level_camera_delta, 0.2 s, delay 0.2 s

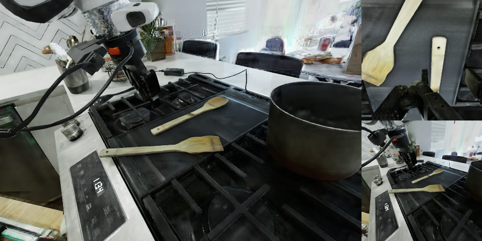R -93 193 413, 21 97 14, -59 1 81, 50. Camera 321, -4 53 84, 100 8 0

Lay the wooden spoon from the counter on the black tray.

R496497499500500500501
